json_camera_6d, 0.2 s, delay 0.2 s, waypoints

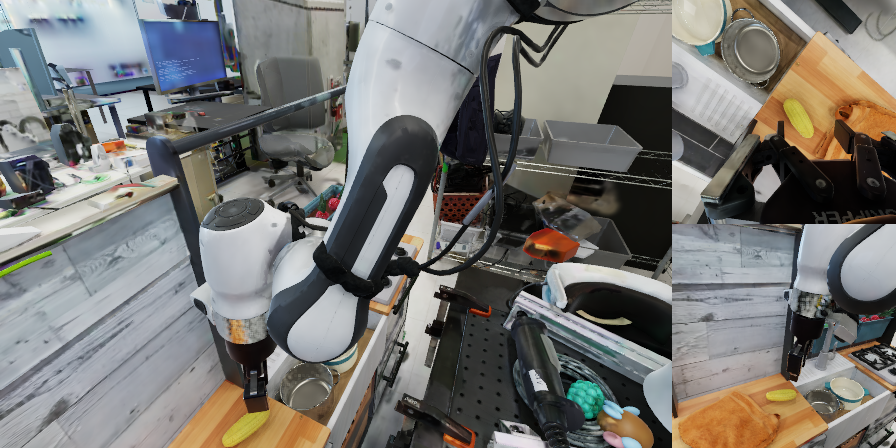R -126 274 552, -3 84 54, 19 54 -82, 62. Camera 644, 0 -86 -52
{"arm": {"position": [-0.126, 0.274, 0.552], "rotation": [0.980, -0.077, 0.181, 0.193, 0.539, -0.820], "gripper": 0.062}}

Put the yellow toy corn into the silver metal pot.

{"arm": {"position": [-0.149, 0.284, 0.552], "rotation": [0.837, -0.234, 0.494, 0.535, 0.540, -0.650], "gripper": 0.062}}
